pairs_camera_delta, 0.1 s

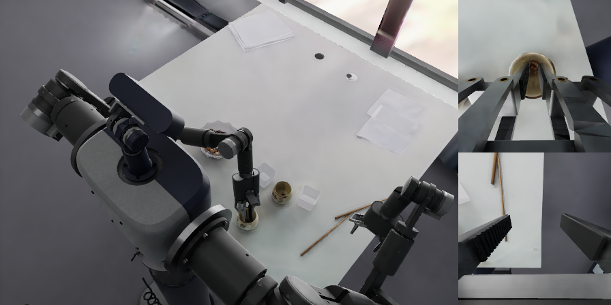R 428 280 1165, -4 58 81, 72 58 -38, 75. L 66 230 1287, 6 83 55, -90 28 -32, 16. Camera 1240, 0 -57 -82

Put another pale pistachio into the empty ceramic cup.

R: rotation rx=+0.0 ry=-0.1 rz=+0.0 | L: position x=-1 y=-10 z=-6 rotation rx=+0.0 ry=+0.0 rz=+0.0 grip=+11
